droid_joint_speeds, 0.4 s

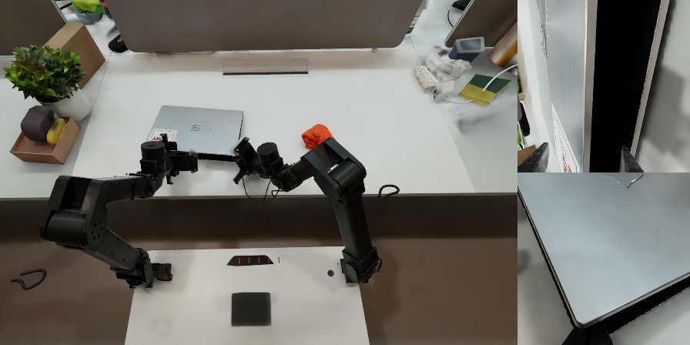R joints 38 123 55 43 -13 -8, 389 51 23, 53 73 -42, 81 -59 -1, 0. L joints -9 90 32 24 -4 89, 400 256 61, 80 -7 -59, -59 6 -81, 44. Camera -122 -23 871, 47 -1 -88, -2 -100 0

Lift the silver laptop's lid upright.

[0.00, 0.00, 0.00, 0.00, 0.00, 0.00, 1.00, 0.26, 0.25, 0.28, -0.05, 0.23, 0.14, 0.49]
